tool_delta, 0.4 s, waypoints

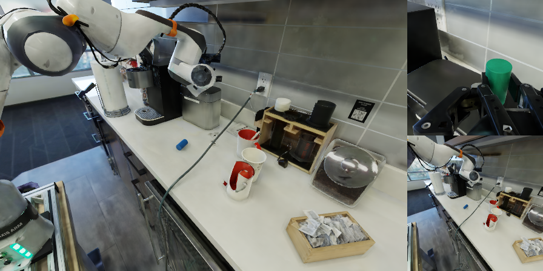R 30 248 934, 10 28 95, 99 -1 -11, 30. Camera 521, 1 54 84, 100 -1 0

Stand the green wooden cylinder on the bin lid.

R499500497500499501470
